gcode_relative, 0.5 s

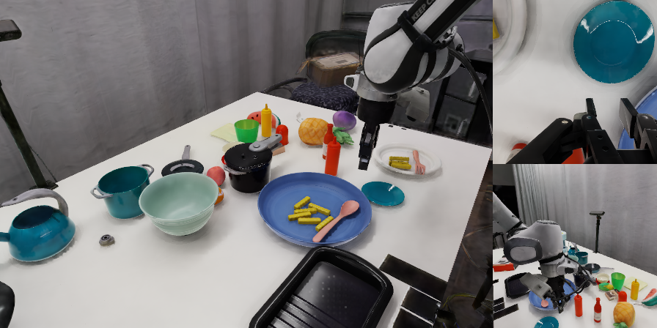R 520 -108 77, 0 2 -100, -26 97 2, 30. Camera 295 572 492, 57 -63 -53, -76 -65 -4

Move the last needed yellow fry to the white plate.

G91 G1 X9.7 Y58.3 Z-0.8 A-0.1 B0.3 C-4.5 S29.8
